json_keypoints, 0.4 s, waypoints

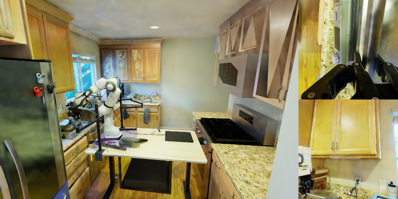R 380 51 182, 22 3 -98, 97 13 22, 21. Camera -694 1546 772, 12 -97 -20, -99 -12 0
{"arm": {"points": [353.2, 48.4, 299.4, 359.9, 48.8, 177.8, 399.4, 54.1, 186.9]}}

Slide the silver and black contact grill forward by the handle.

{"arm": {"points": [353.4, 48.5, 299.9, 354.8, 48.2, 177.2, 404.9, 54.9, 188.6]}}
